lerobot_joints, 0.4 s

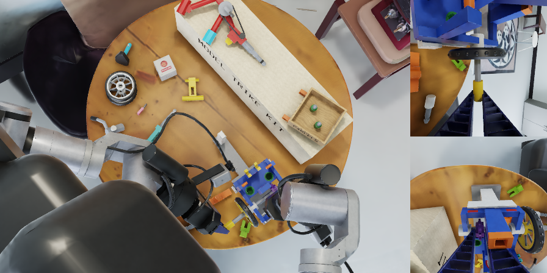R joints -35 -25 43 -78 -41 73 47, 329 -99 131, 0 9 -100, -100 10 1, 18. L joints -6 22 -53 -86 44 27 60, 189 -73 114, 23 -69 -68, -7 -71 70, 15. Camera 166 -33 1312, 11 12 -99, 74 -67 0
{"right_j1.pos": -35.3, "right_j2.pos": -25.0, "right_j3.pos": 43.3, "right_j4.pos": -78.1, "right_j5.pos": -41.1, "right_j6.pos": 73.4, "right_j7.pos": 46.8, "right_grip.pos": 18, "left_j1.pos": -6.2, "left_j2.pos": 21.9, "left_j3.pos": -53.1, "left_j4.pos": -86.1, "left_j5.pos": 44.0, "left_j6.pos": 26.8, "left_j7.pos": 60.2, "left_grip.pos": 14}

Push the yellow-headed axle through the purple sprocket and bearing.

{"right_j1.pos": -35.0, "right_j2.pos": -28.9, "right_j3.pos": 40.7, "right_j4.pos": -88.6, "right_j5.pos": -42.9, "right_j6.pos": 80.9, "right_j7.pos": 50.0, "right_grip.pos": 18, "left_j1.pos": -6.2, "left_j2.pos": 21.9, "left_j3.pos": -53.1, "left_j4.pos": -86.1, "left_j5.pos": 44.0, "left_j6.pos": 26.8, "left_j7.pos": 60.2, "left_grip.pos": 0}
